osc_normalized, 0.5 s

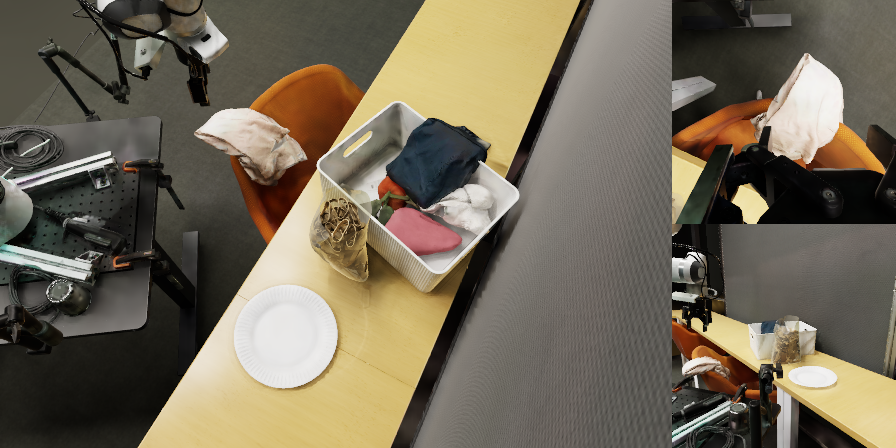R 497 228 222, -5 8 -100, -2 100 8, 88. Camera 743 -562 1059, 3 45 -89, 100 -7 0

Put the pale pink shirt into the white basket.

[0.092, 0.100, -0.233, -0.065, -0.022, -0.003, -1.00]
